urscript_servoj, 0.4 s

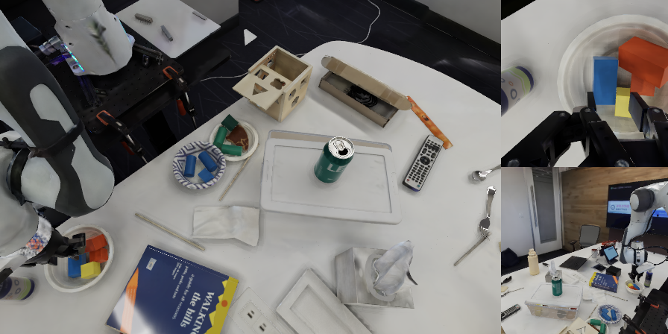R joints -19 44 -20 -130 29 172 -34, 331 -386 96, -9 -15 -99, 49 86 -17, 38. Camera 693 -178 728, -30 34 -89, 74 68 1
servoj([-0.3382, 0.7636, -0.3578, -2.2631, 0.5047, 2.9953, -0.6017])
rq_move(144)

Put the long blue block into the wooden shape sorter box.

servoj([-0.4038, 0.8338, -0.3050, -2.2038, 0.5135, 3.0214, -0.6235])
rq_move(142)
